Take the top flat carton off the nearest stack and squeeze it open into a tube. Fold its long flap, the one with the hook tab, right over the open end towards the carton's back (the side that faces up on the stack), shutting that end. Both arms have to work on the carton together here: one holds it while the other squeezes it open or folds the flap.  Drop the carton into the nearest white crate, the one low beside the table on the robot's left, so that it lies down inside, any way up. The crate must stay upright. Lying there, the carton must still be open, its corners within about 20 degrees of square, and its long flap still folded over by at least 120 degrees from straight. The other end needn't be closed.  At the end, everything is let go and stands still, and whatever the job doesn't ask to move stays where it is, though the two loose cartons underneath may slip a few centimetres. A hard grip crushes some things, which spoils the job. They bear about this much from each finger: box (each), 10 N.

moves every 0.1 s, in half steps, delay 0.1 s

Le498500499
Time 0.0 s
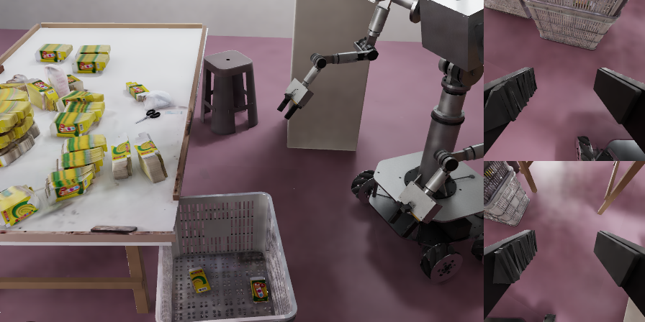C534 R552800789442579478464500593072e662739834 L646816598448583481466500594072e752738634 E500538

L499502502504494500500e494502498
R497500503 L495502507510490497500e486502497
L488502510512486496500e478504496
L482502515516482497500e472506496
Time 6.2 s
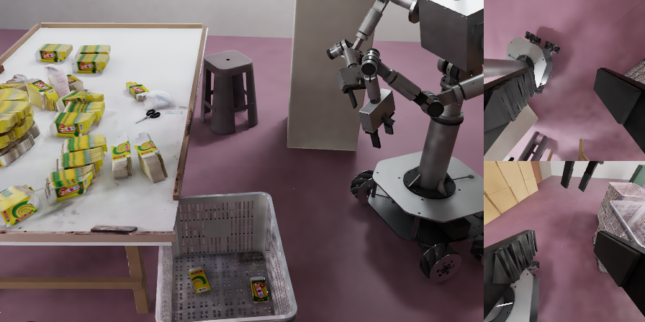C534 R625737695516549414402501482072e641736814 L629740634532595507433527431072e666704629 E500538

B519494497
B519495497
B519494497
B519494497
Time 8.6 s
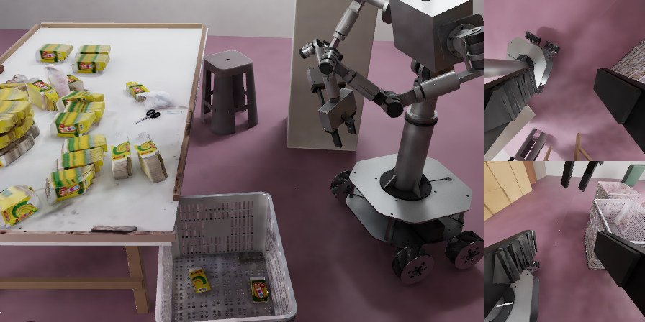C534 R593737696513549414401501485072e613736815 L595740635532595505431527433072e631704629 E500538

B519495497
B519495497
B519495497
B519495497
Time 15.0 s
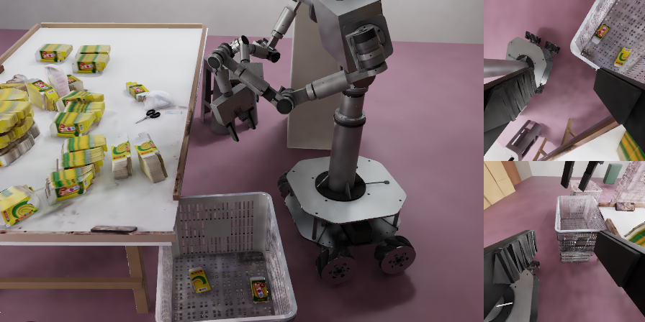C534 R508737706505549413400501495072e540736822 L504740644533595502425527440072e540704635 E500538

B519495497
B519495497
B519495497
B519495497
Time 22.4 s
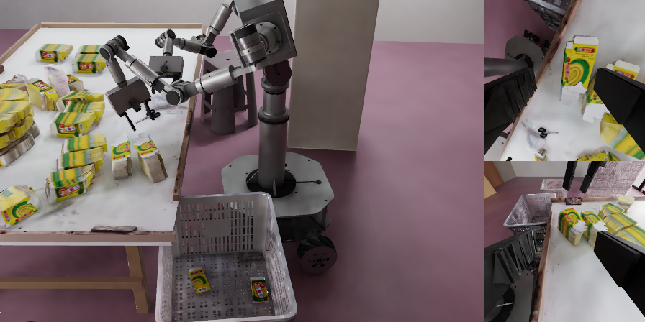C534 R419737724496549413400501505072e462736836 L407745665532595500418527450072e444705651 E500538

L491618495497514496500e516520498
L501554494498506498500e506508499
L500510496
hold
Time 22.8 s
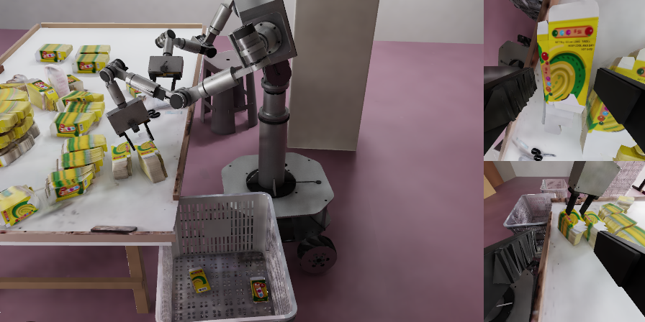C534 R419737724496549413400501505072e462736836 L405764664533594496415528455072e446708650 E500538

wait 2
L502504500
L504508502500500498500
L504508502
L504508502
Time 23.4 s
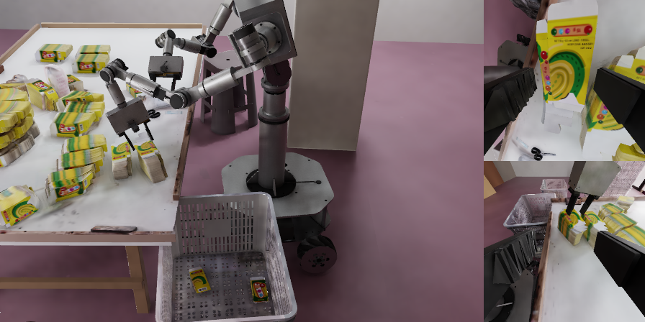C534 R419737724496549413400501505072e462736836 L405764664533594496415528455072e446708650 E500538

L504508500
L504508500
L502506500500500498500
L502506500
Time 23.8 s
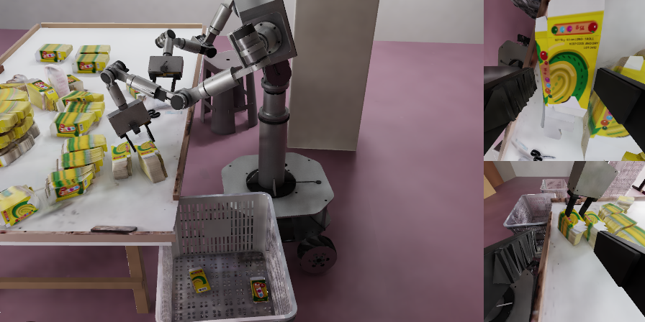C534 R419737724496549413400501505072e462736836 L406766665534594496415529455072e447709650 E500538

L504506500
L504504500
L502504500
L502504500
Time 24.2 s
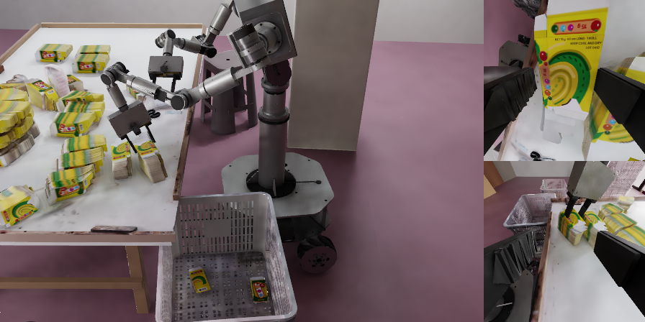C534 R419737724496549413400501505072e462736836 L406767665535594496416529455072e447709650 E500538

L504506502
L504506500
L502504500
L502502500
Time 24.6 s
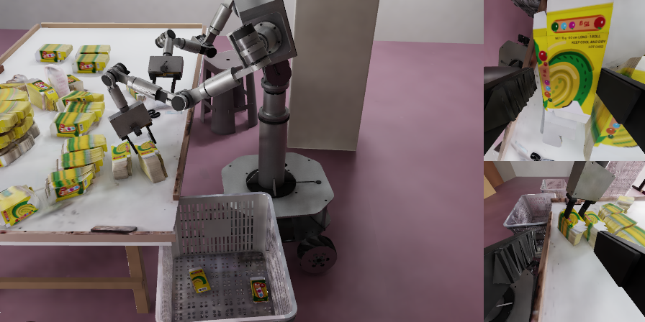C534 R419737724496549413400501505072e462736836 L407768665535594496416530455072e448710650 E500538

L502504500
L502506500
L502504500
hold
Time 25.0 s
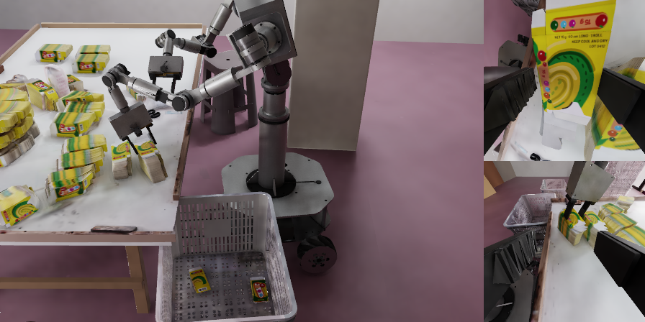C534 R419737724496549413400501505072e462736836 L407769665535594496416530455072e448711650 E500538

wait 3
L500502500
L502504500
L502504500
L502506498
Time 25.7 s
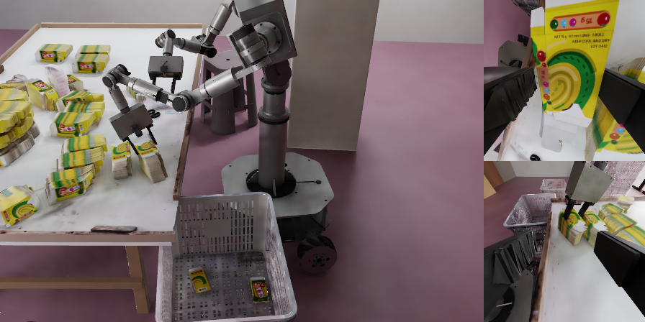C534 R419737724496549413400501505072e462736836 L408769665535594496416530455072e448711650 E500538

L502506498
hold
hold
hold
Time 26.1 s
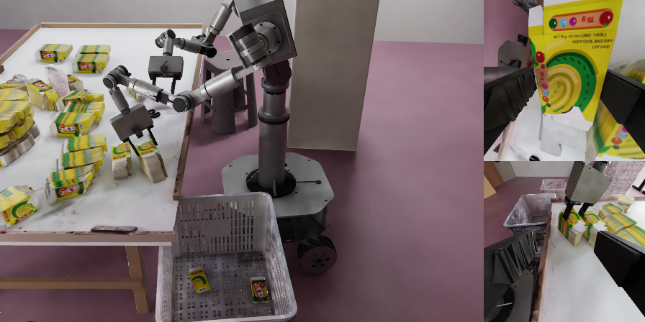C534 R419737724496549413400501505072e462736836 L408770665535594496416530455072e449711650 E500538

hold
L500500500500500500493
L500500500500500500493
hold
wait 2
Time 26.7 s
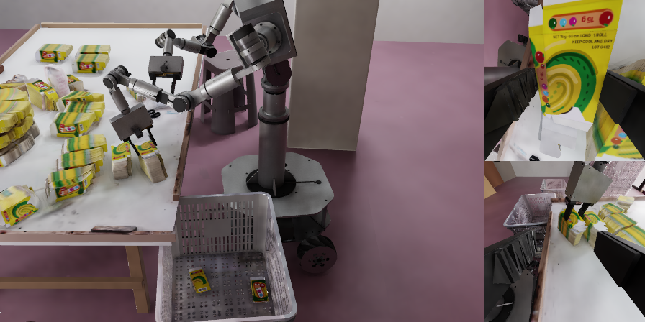C534 R419737724496549413400501505072e462736836 L408770665535594496416530455068e449711650 E500538

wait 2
L496492501
L494484501
L492478501
L490474501
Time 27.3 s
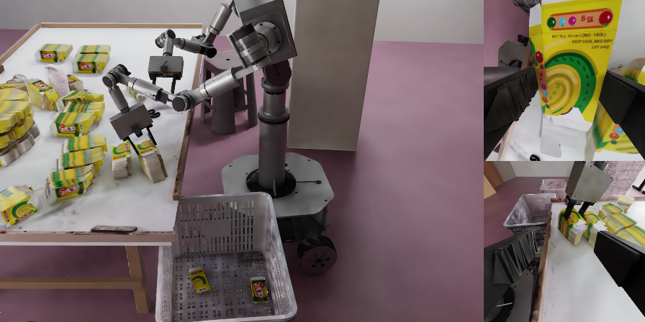C534 R419737724496549413400501505072e462736836 L407768665535594496416529455067e448710650 E500538

L488474500
L488474500
L492478501
L496490501
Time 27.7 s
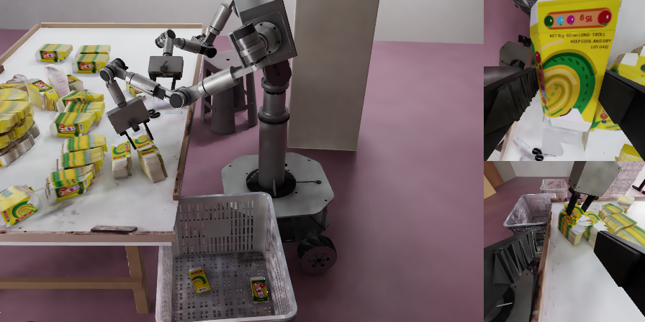C534 R419737724496549413400501505072e462736836 L405764665534594496415529456066e446708651 E500538

hold
hold
hold
L500488500500500500487
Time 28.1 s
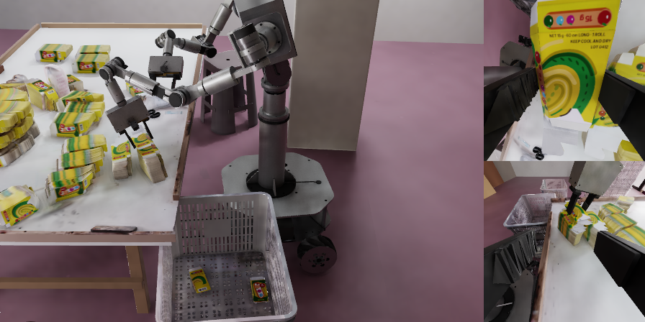C534 R419737724496549413400501505072e462736836 L405762665534594496415529456066e445707651 E500538

L500476500500500500487
L500472500500498500493
L498474500
L498474500
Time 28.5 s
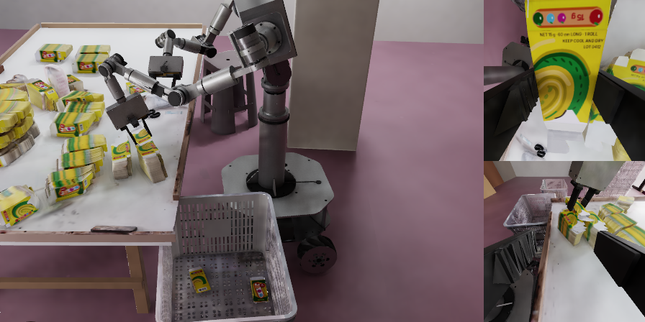C534 R419737724496549413400501505072e462736836 L405758665535594496416530455055e445706652 E500538

L500472500
L500472500
L498476500
L498486502
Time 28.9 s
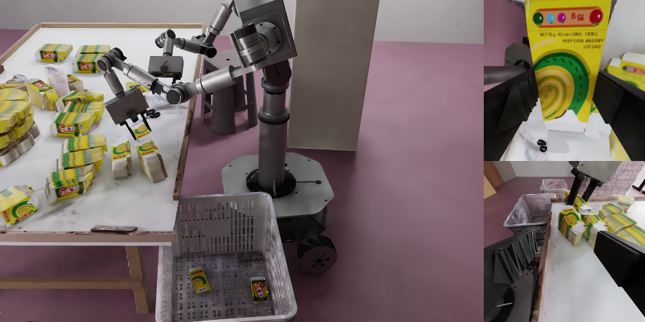C534 R419737724496549413400501505072e462736836 L405753665535593496416530455055e444704652 E500538

L500496502
hold
hold
hold
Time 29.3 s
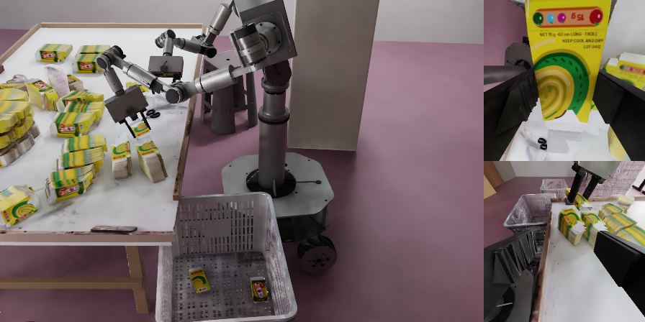C534 R419737724496549413400501505072e462736836 L405751665535594496416529455055e443704652 E500538

L500500504504502502500e502504498
L498502518509508507500e508512497
L500502534515514512500e515520496
L504500549522518517500e521530495
L511496560526524519500e529536494
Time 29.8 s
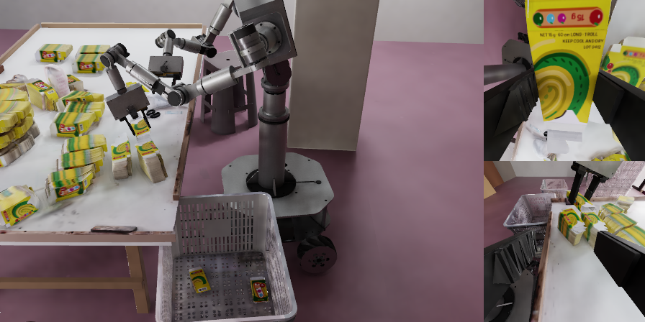C534 R419737724496549413400501505072e462736837 L404750670528596502411527463055e445707651 E500538

L520492567530528522500e533538494
L528486568532530522500e535540492
L536480565530528522500e535538490
L541478560526526519500e535534492
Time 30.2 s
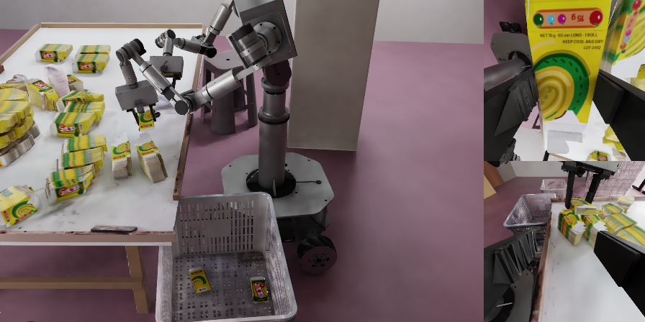C534 R419737724496549413400501505072e462736837 L409748684514597519402517487054e452714649 E500538

L542480550522524517500e531528494
L534482536518520514500e525522495
L522488521511512507500e515514496
L509496507e506504499
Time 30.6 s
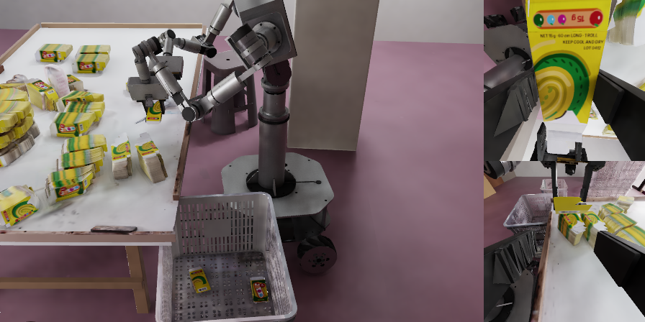C534 R419737724496549413400501505072e462736837 L416743694507595532400506505054e457720648 E500538

hold
hold
hold
hold
R499504490502500498460
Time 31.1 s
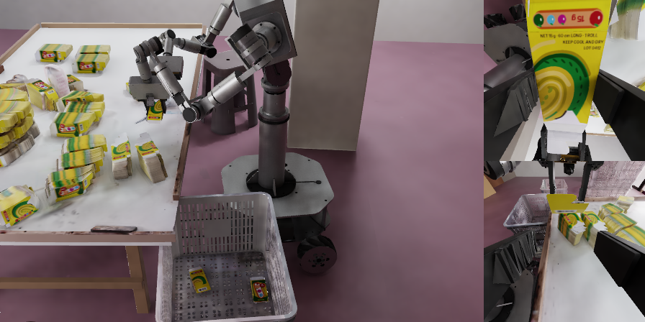C534 R419737724496549413400501505072e462736836 L417743695507594533400505506054e458720648 E500538

R497510479506500499460
R495510473508500501473
R497508473508500501485
R497508473508500499494
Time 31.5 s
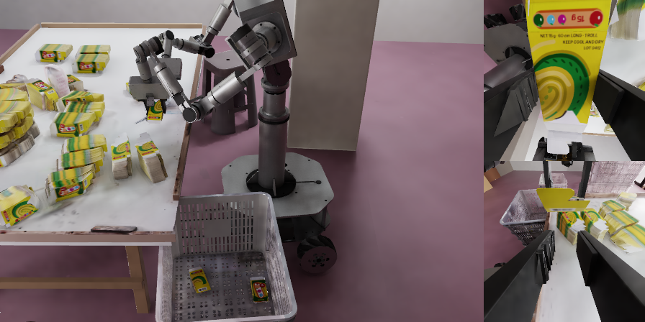C534 R418740721495553416400500505025e460735833 L417743695507594533400505506054e457720648 E500538

R497508473506500499500
R497506477504500500500
R498496480
R499484478
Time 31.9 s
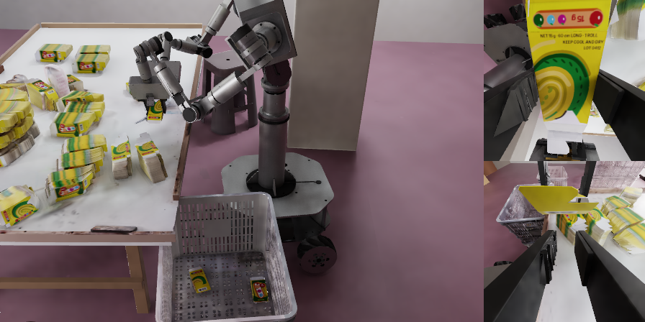C534 R417741716496557418400500505022e457733828 L417743695507594533400505506054e457720648 E500538

R500484482
R500482486
R499476488
R499480490
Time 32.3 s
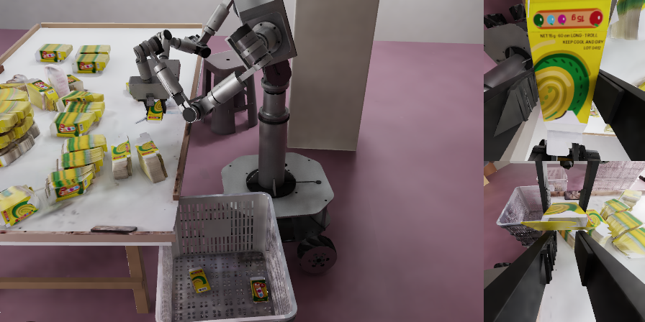C534 R417738712496557418400500505022e456731824 L417743695507594533400505506054e457720648 E500538

R499482488
R500478484
R498478484
R498478486
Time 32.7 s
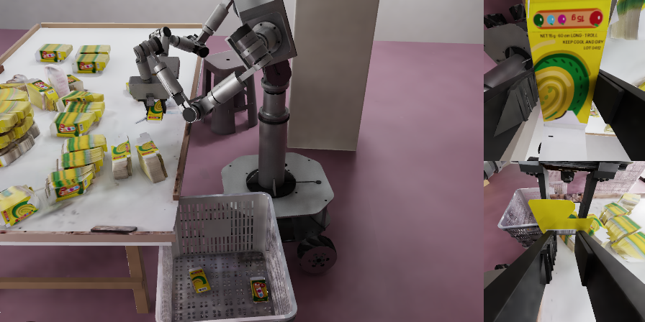C534 R417733710496557418400500505022e454729821 L417743695507594533400505506054e457720648 E500538

R500478484e497488475
R500480486e499490476
R500488484
R500496482
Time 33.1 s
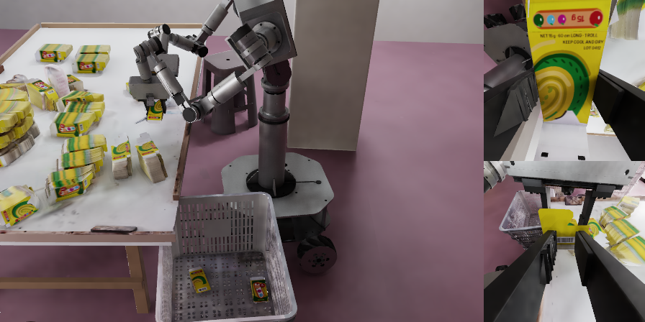C534 R417730706496557418400500505022e453727817 L417743695507594533400505506054e457720648 E500538

R500500484
R500498486
R500498486
R499500488
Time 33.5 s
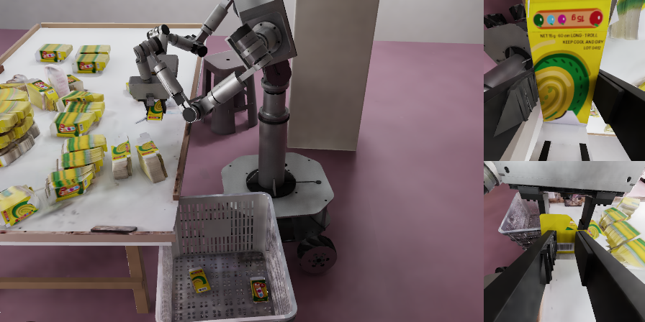C534 R416729703496557418400500505022e452726814 L417743695507594533400505506054e457720648 E500538

R499502492
R501504492
R501506492
R501506494
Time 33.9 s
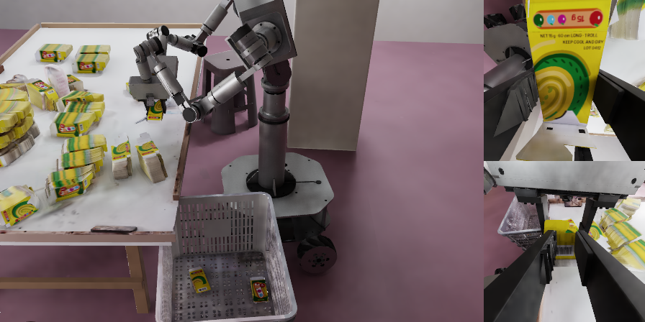C534 R416730701496557418400501506022e452725813 L417743695507594533400505506054e457720648 E500538

R499504494
R499504494
R501504494
R501504494
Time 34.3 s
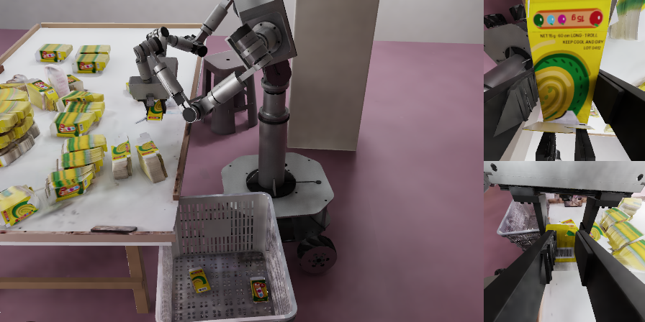C534 R416731700496557418400501506022e452725813 L416743695507594533400505506054e457720648 E500538

R500504496
R500506500
R500506500
R500508500
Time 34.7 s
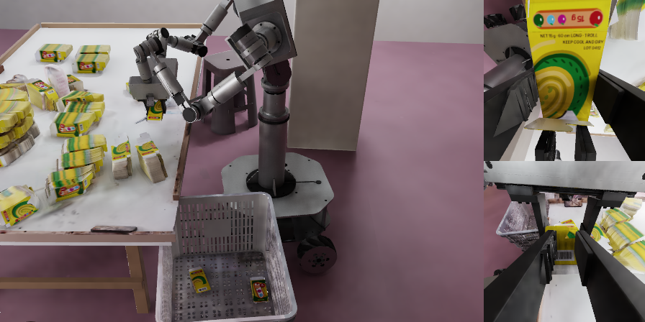C534 R416731699496557418400501506022e453725812 L416743695507594533400505506054e457720648 E500538

R500508500
R500506500
R500506498
R502504498
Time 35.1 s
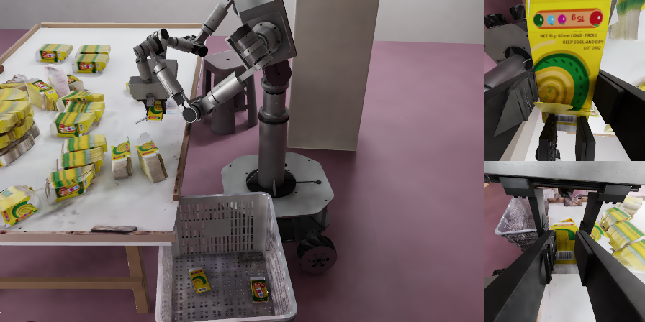C534 R416733699495557418400501506022e453725813 L416743695507594533400505506054e457720648 E500538

hold
hold
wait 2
R498490498
R499478494
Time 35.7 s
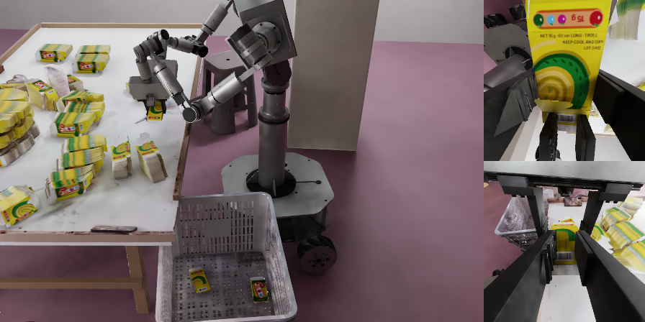C534 R416733699496557418400500506022e453725812 L417743695507594533400506506054e457720648 E500538

R499476492
R500476498
R501474504
R499472506
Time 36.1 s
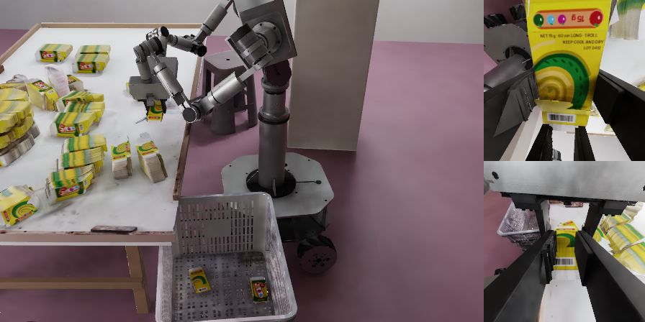C534 R417729698496558418400501505022e452724811 L417743695507594533400506506054e457720648 E500538

R497480506
R499480508
R501476510
R501472510
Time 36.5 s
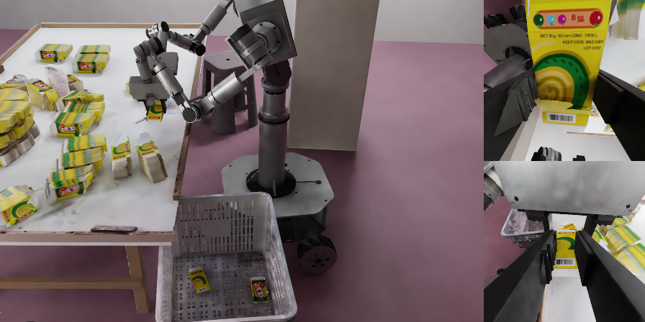C534 R417725699497557418400501505022e451723810 L417743695507594533400506506054e457720648 E500538

R499476510
R497486506
R500496502
hold
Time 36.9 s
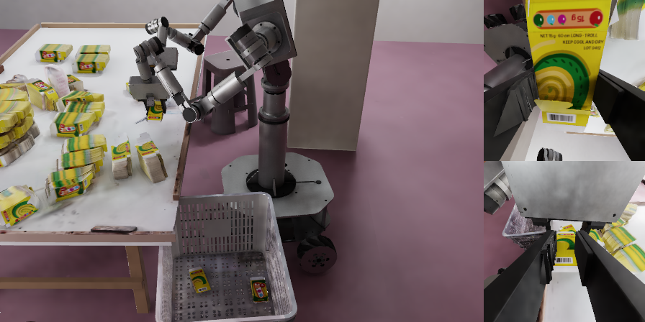C534 R417720701496557418400500505022e449722810 L417743695507594533400506506054e458720648 E500538

hold
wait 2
L497502492500498502500e502502498
L486508466500494504500e509508489
L472518432497488506500e517514480
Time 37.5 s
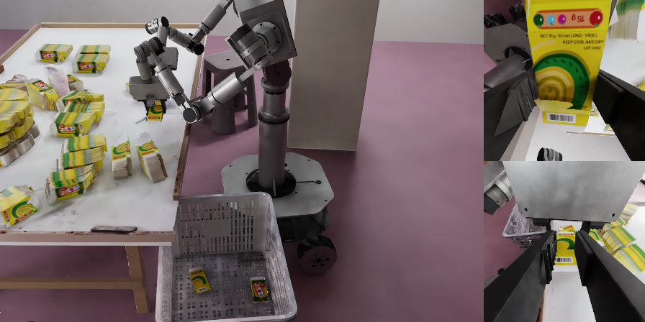C534 R417720701496557418400500505022e449722810 L416743694506594533400505506054e458721647 E500538

L467526393495482507500e526520469
L469534357493476509500e535526460
L479542322489470509500e544528453
L501546293483468506500e550528450
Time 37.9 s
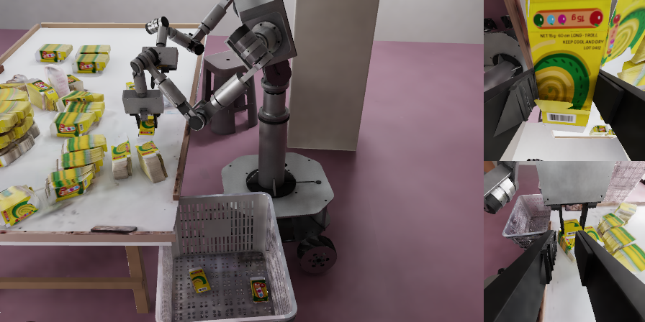C534 R417720701496557418400500505022e449722810 L410748674497595531400499495054e463724643 E500538

L530546268477464503500e555528446
L566542254474462499500e561526447
L602538253471462492500e563522447
L633526264471460486500e563518449
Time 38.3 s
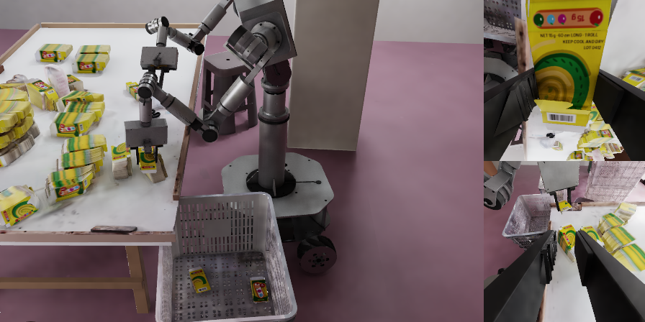C534 R417720702496557418400500505022e449722810 L418759619489599510405493468054e475731631 E500538

L659514285472462483500e562512453
L676502314474464481500e560510457
L677492350478468479500e557506463
L665484383482472480500e548502468
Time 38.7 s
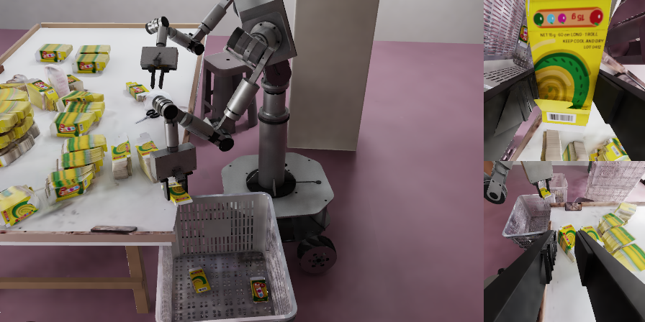C534 R417720702496557418400500505022e449722810 L447761580500600490415495448054e486733622 E500538

L641480414486476482500e539500475
L605484446490482487500e528500481
L562490471495488493500e517500490
L523496491e506500497
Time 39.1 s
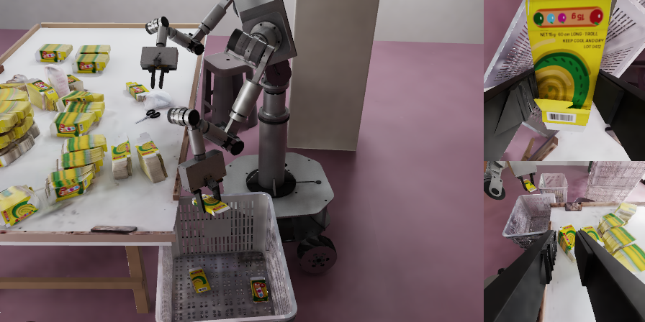C534 R417720701496557418400500505022e449722810 L478758560516597481425499434054e495734616 E500538

L506498499
hold
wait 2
L499504496500504500500e504500499
L494516485500512498500e510500497
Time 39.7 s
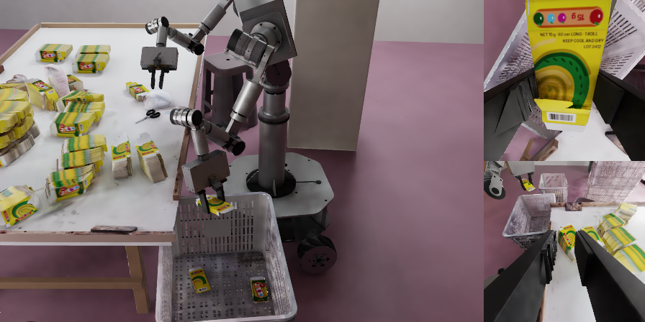C534 R417720701496557418400500505022e449722810 L480757559517597480426499433054e496734615 E500538

L489532472501520494500e519500492
L484550466503528494500e528500489
L483568462507534495500e538500487
L484586464511538495500e544498485
